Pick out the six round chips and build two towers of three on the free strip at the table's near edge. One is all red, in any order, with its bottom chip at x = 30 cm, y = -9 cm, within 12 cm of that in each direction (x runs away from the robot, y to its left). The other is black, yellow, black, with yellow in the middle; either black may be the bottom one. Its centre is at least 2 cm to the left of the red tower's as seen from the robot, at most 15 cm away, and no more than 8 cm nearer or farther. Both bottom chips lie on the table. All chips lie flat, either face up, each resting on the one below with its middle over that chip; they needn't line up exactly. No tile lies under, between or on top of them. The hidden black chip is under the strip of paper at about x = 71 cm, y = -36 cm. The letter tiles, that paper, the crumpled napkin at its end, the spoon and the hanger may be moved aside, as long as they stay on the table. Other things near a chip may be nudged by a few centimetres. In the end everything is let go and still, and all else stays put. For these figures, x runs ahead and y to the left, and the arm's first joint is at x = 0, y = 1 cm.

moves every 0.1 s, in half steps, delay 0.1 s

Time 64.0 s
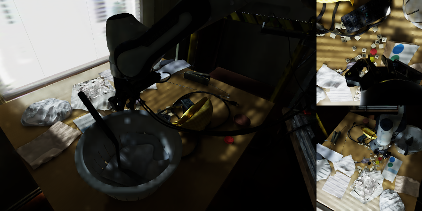C539 R474622388497600499437498423047e576502353

R505508506502506493500
R504506505502504496500
R501506504
R501504502
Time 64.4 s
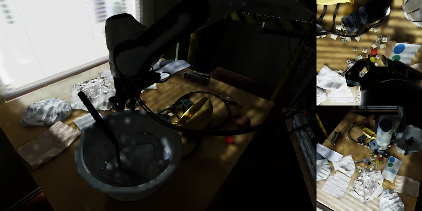C539 R474622388499600499435498424047e575503353

hold
hold
hold
hold
hold
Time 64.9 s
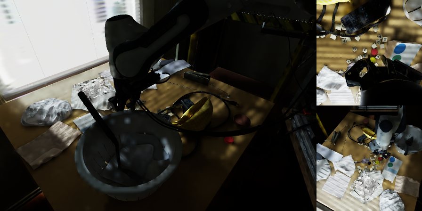C539 R474623388499600499435499424047e575504353

hold
hold
hold
hold
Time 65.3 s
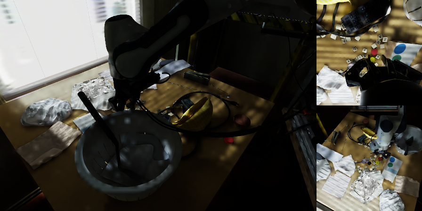C539 R474623388499600500435499424047e575504352

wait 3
R507512496
R514524491
R514524491
R509530492
R503530495
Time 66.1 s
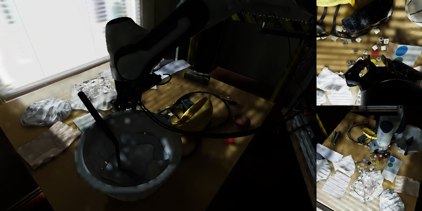C539 R476625388501600499435500424047e575504352

R499528496
R497528497
R495528497
R495526497
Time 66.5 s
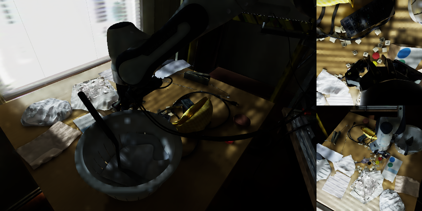C539 R477628387501600500435501424047e575505352

R493524498
R493522498
R490520498
R490520498
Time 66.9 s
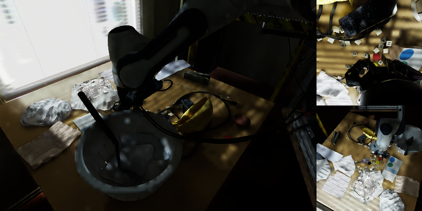C539 R477630387502600500435501424047e574506352

R490516498
R490514498
R489510496
R489508496
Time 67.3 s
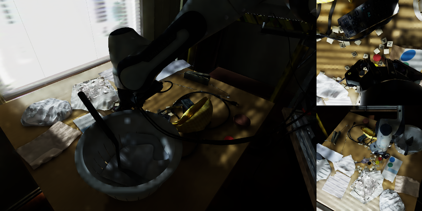C539 R477631387502600500435501424047e574506352

R487508497
R489508499
R490508498
R495506497
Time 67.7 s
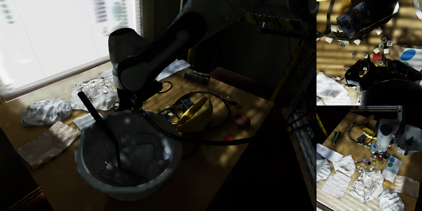C539 R477632388501600500435501424047e574507352

R496506498
R497506497
R499504498498502501495
R500504497497502500495
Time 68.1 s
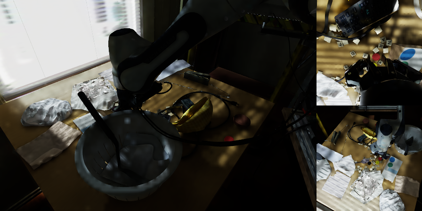C539 R476632387500600501435500424047e574507352

R502502499499502498491
R502502499499500498495
R500500500499500498491
R500500500499500498495
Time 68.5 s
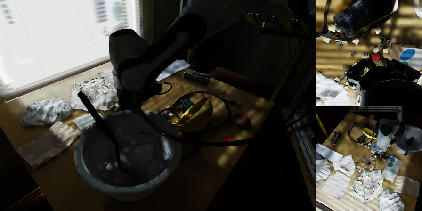C539 R476632387499600500435500424037e574507352

R500500500500500500491
R502498499500500500495
R502500499500500500468
R502500499499500498470
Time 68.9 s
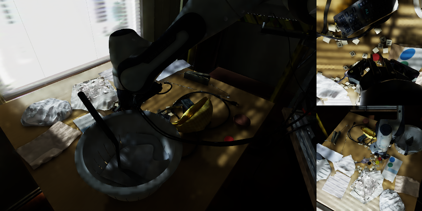C539 R476632387499600500435500424029e574507353

R502500499499500498470
R502500499499500498470
hold
hold
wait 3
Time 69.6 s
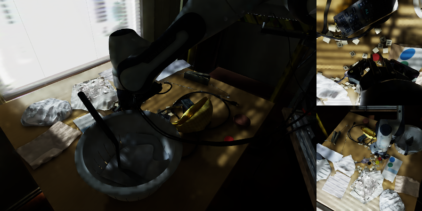C539 R476632387500600500434500424029e574507353

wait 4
R504484499
R509466498500498500490
R517430496
R525392495501494502490
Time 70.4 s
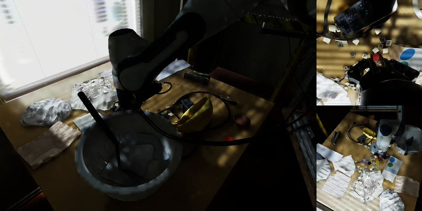C539 R476632387500600499434500425029e574506353

R552360487501494502490
R581344481503492500490
R580378483502492499490
R598408480503486497490
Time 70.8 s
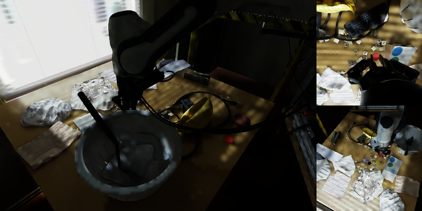C539 R478617386499600498435498424029e578497352

R610436481506482498490
R620452481507478499490
R596460487507482502490
R598464486507482502490
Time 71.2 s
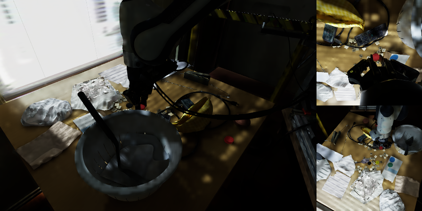C539 R489610382501600497439498421029e586485350

R602468485507480505490
R611472483507478505490
R593472487507482505490
R598472483507482505490
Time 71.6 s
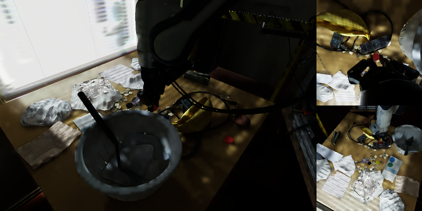C539 R501609380502600497444499417029e593478348

R600472482508482506490
R610474478508480506490
R590474482505484506490
R594474481505482506490
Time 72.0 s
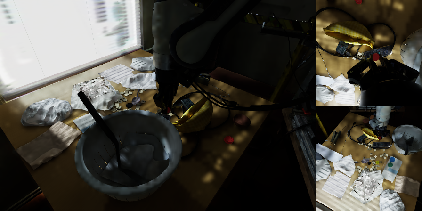C539 R513608377503600498449499414029e600472347

R597474481505482506490
R607478481506480508490
R589478485506482508490
R594480484506482508490
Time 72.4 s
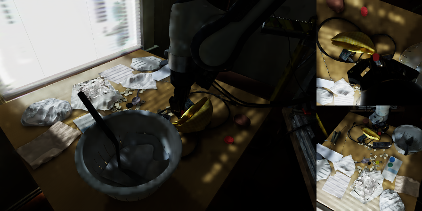C539 R524608374503600498454499411029e607467346

R595482483504480507490
R605486482504478507490
R586484488504480507490
R588490486505484509490
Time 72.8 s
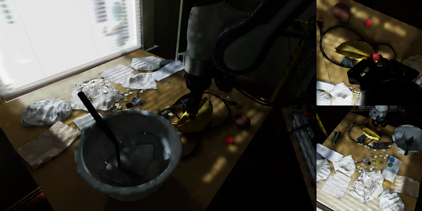C539 R536609371503600498461499408029e614463345

R591496487505484509490
R601504483505486509490
R583500487504488507490
R578506487504488507490
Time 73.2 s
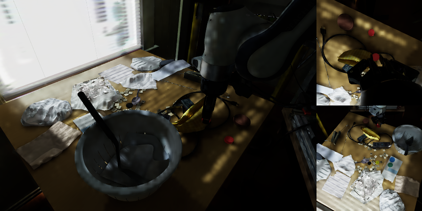C539 R547612368503600498465500406029e619461344

R568508490504488507490
R564512493505488509490
R560512494505488509490
R551508496504490507490
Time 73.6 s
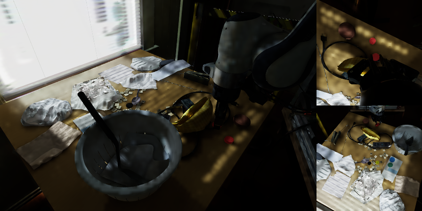C539 R556615366503600499467500405029e622460344

R538500499504490507490
R530496501502492509490
R525494502502492509490
R525496502502492509490
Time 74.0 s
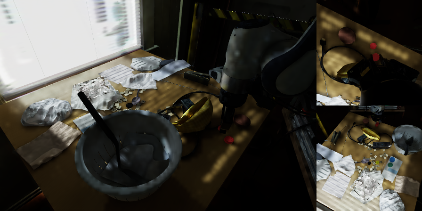C539 R561618364503600499469500405029e622460344

R525496502502492509490
R524498501502494509490
R524498501504494507490
R521496500504494507490
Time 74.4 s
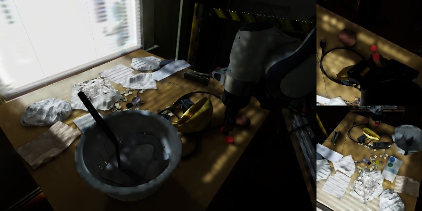C539 R563619364503600499470500405029e622460344

R517494501502494506490
R511492504502494506490
R508490504502494509490
R507490505502494509490
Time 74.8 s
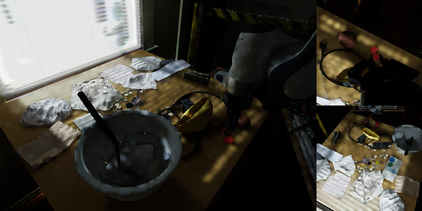C539 R565620364503600499471500404029e622460344

R507490505502494509490
R508490504502496506490
R507490502
R503490500
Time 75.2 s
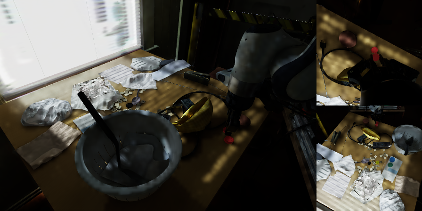C539 R566620364501600500472500404029e622460344

R502492499
R499496498
hold
hold
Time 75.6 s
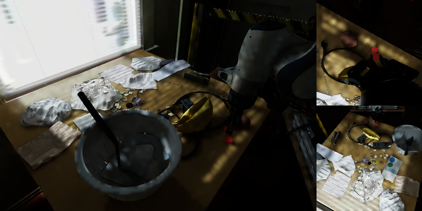C539 R566619364499600500473500404029e625459344

hold
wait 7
R506514498
R515526496
R519534495
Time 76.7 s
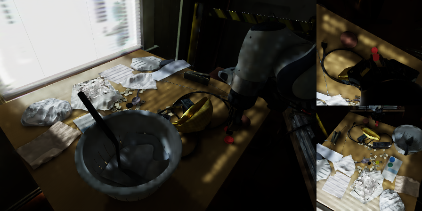C539 R566619364500600500473500404029e624459344

R520538493
R518536493
R510528494
R506522495
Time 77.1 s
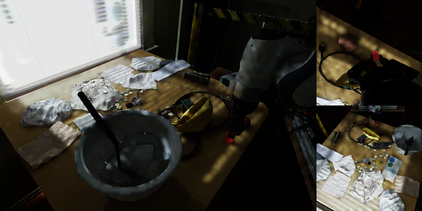C539 R569624364500600501473501404029e619461345

R503520497
R502516499
R500518500
R498518501
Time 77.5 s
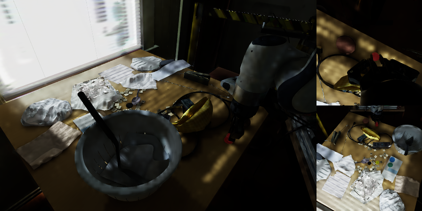C539 R570627363500600501472501404029e616462345

R498518501
R497512503
R495508504
R494504505
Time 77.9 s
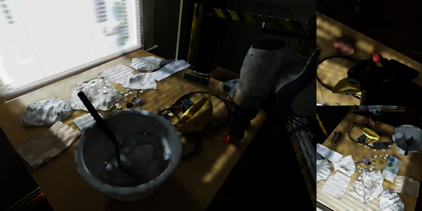C539 R571629362501600501472501404029e613463346

R494502505
R494500505
R494502505
R495502504
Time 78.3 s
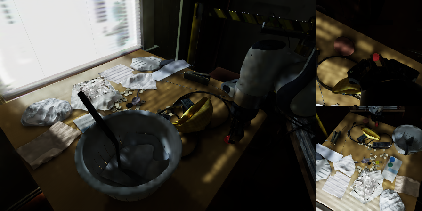C539 R570629363500600501472501404029e613464346

R497502503
hold
R500500500500500500516
R500500500500500500517
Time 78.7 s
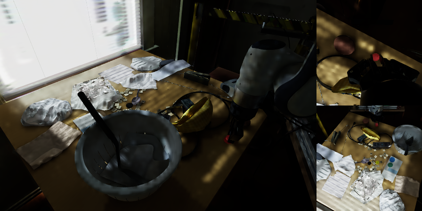C539 R570629363499600501473500404029e613464346

R500500500500500500516
R500500500500500500510
hold
hold
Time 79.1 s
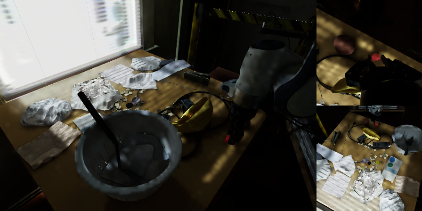C539 R570629363500600501473500404046e613464346

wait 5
R500482500
R497468500
R490432503500498500500
R484400506499494498500
R462376514499492498500
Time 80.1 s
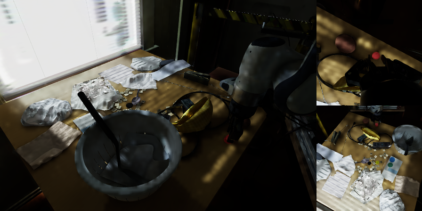C539 R569626364499600501474501404046e616462346

R443364519499490498500
R431390527500486500500
R426422531500482500500
R426452533500476497500
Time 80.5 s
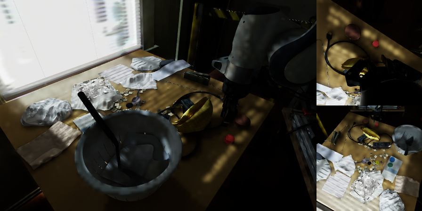C539 R559610368498600500479500402046e630457343

R451480523500482494500
R445494525499484493500
R437502527499482493500
R423504533499480493500
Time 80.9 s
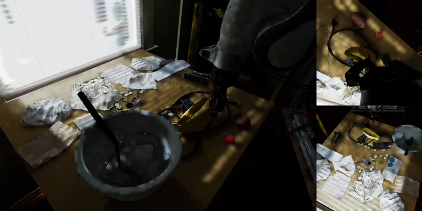C539 R550604373497600501488501401046e629458344

R438506526499486493500
R435510528499486493500
R431510529499484493500
R419508534498482494500
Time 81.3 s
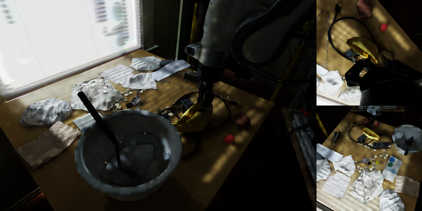C539 R540604378497600501496501400046e621460345

R438506526498486494500
R434508530499486493500
R430508532499484493500
R417506538499482493500
